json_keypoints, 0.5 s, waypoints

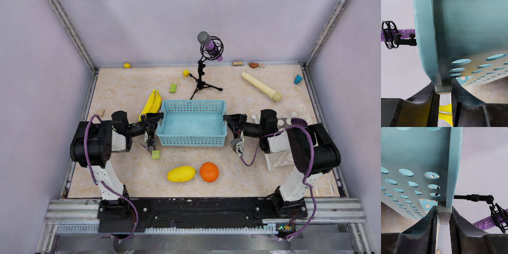R 352 -112 106, 30 94 -18, 20 12 97, 14. L 377 169 94, 35 -93 -13, -21 6 -98, 14. Camera -159 13 964, 48 3 -87, 0 -100 -3
{"right": {"points": [315.9, -224.4, 127.3, 348.5, -114.0, 89.3, 355.3, -109.8, 122.7]}, "left": {"points": [335.4, 280.6, 109.5, 373.8, 170.3, 77.1, 380.9, 168.3, 110.6]}}

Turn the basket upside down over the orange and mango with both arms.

{"right": {"points": [314.4, -225.3, 161.8, 344.8, -114.9, 123.4, 357.0, -113.0, 148.5]}, "left": {"points": [336.6, 280.8, 146.2, 369.5, 169.4, 113.2, 381.6, 169.0, 137.7]}}
